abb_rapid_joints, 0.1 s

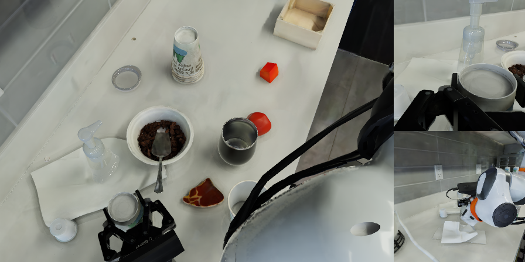R joints 28 13 18 -149 -106 105 -21, 476 180 108, 89 -39 -22, -40 -92 1, 66. Camera 242 255 789, 27 -38 -88, -81 -58 0
MoveAbsJ [28.3,12.7,17.8,-149.1,-106.1,105.0,-21.4], vmax, fine, tool0;
g_MoveTo 65.9;

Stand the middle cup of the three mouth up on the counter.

MoveAbsJ [28.5,16.9,17.3,-147.0,-107.8,102.8,-18.7], vmax, fine, tool0;
g_MoveTo 66.1;
